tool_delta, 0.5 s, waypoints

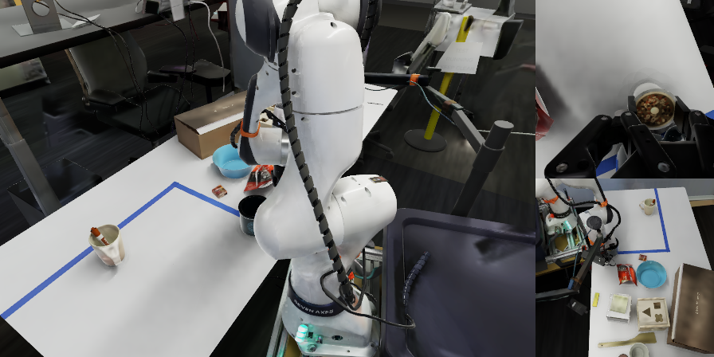R 56 741 800, 0 100 -2, 49 -2 -87, 42. Camera 797, 0 63 78, 100 0 0

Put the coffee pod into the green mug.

R500501485502501501459
